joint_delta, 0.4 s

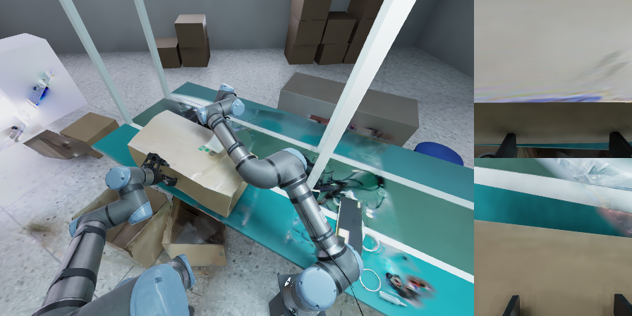R joints -62 -151 -20 -101 122 51, 747 101 213, -28 45 -85, -44 -84 -30, 88. L joints -63 -70 -138 -34 63 52, 477 258 235, 59 -22 -78, -50 -86 -13, 88. Camera -92 -45 989, 66 -3 -75, -5 -100 -1

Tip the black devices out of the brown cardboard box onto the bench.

R502513493478512440500 L432552476534573401500
